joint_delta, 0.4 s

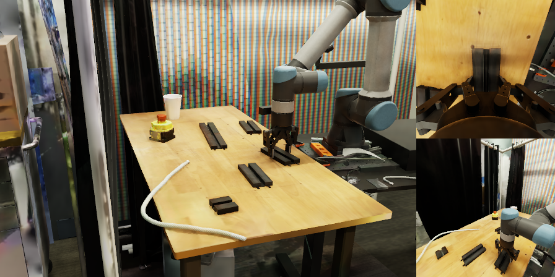R joints -172 -87 135 -138 -90 82, 359 188 19, 0 0 -100, -96 -27 0, 60. Camera 836 1434 530, -16 -93 -33, -98 17 0

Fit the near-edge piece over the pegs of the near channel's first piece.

R451419478604500518460
